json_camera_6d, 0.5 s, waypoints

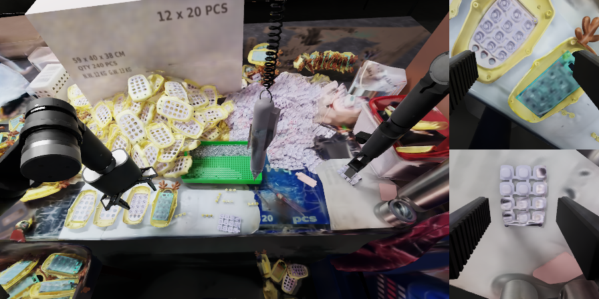R 388 57 614, 4 57 82, 83 -48 29, 54. L -231 132 573, 3 53 85, 77 -55 32, 73. Camera 597, -4 -57 -82
{"right": {"position": [0.388, 0.057, 0.614], "rotation": [-0.557, -0.665, 0.497, 0.829, -0.477, 0.291], "gripper": 0.054}, "left": {"position": [-0.231, 0.132, 0.573], "rotation": [-0.639, -0.642, 0.424, 0.769, -0.554, 0.320], "gripper": 0.073}}

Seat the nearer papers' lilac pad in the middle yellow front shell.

{"right": {"position": [0.390, 0.057, 0.615], "rotation": [-0.556, -0.666, 0.497, 0.830, -0.477, 0.290], "gripper": 0.056}, "left": {"position": [-0.213, 0.135, 0.576], "rotation": [-0.592, -0.666, 0.453, 0.805, -0.517, 0.292], "gripper": 0.075}}
